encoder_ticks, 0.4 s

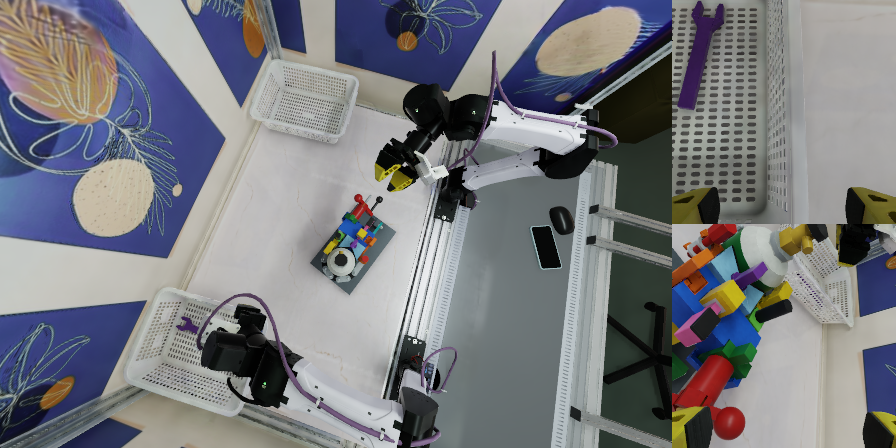R joints 4 59 58 -39 -56 -95, 254 -149 282, 37 85 -37, 59 9 80, 59. L joints -1 107 96 -39 0 -3, 506 294 192, 64 -1 -77, 3 -100 3, 52. Camera 293 115 847, 8 -22 -97, -95 -31 -1
2091,2723,2707,1607,1407,966,59,2038,3264,3142,1607,2050,2014,52

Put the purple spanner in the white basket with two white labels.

2091,2723,2707,1607,1407,966,60,2049,3175,3096,1552,2048,2035,52
